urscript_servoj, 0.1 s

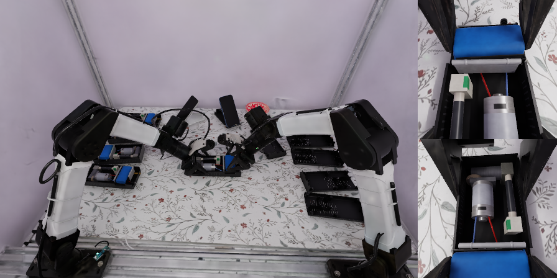R joints 34 125 87 -27 -37 -47, 353 -45 48, -4 69 -73, 100 1 -5, 73. L joints -32 126 77 -8 42 45, 353 44 23, -1 -78 -62, -100 1 0, 84. Camera -186 2 643, 74 4 -67, 4 -100 -1
servoj([0.5875, 2.1786, 1.5197, -0.4735, -0.6449, -0.8252]) # right
rq_move(57) # right
servoj([-0.5545, 2.1983, 1.3373, -0.1373, 0.7374, 0.7856]) # left
rq_move(27) # left

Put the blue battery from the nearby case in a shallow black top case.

servoj([0.5760, 2.0902, 1.5549, -0.5454, -0.6589, -0.8318]) # right
rq_move(101) # right
servoj([-0.5575, 2.2268, 1.3190, -0.1770, 0.6973, 0.7824]) # left
rq_move(64) # left
